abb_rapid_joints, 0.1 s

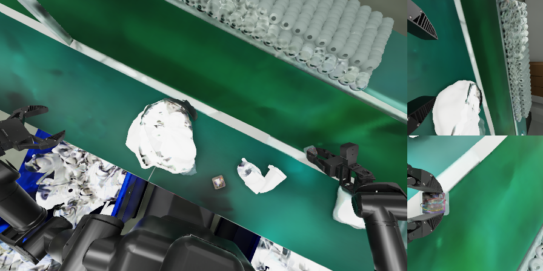R joints 71 -99 -63 -97 -64 41 32, 490 -434 78, 40 31 -86, 61 -79 0, 36. L joints 25 35 74 -124 5 51 -98, 263 533 215, 70 -43 -57, -52 -86 2, 94. Camera 277 92 880, 15 -5 -99, 33 -94 9
T_ROB_R: MoveAbsJ [71.2,-98.6,-63.2,-96.9,-63.7,41.4,31.9], vmax, fine, tool0;
T_ROB_R: g_MoveTo 35.8;
T_ROB_L: MoveAbsJ [25.0,34.5,73.9,-123.5,4.9,50.5,-97.8], vmax, fine, tool0;
T_ROB_L: g_MoveTo 94.4;

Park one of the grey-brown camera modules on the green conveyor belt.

T_ROB_R: MoveAbsJ [75.6,-109.4,-63.1,-82.2,-69.3,37.9,31.0], vmax, fine, tool0;
T_ROB_R: g_MoveTo 18.2;
